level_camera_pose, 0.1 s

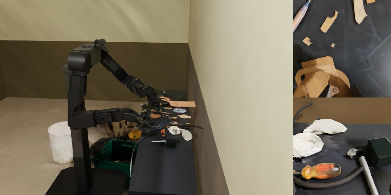R 33 713 1472, 92 38 -10, -10 -3 -99, 99. L 78 742 1774, 35 94 4, 13 -1 -99, 22. Camera 803, 0 34 94, 100 0 0
R508678618592538490490497401099 L519685693535594504513499401022

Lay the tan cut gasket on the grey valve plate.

L528686699534594505515500401017
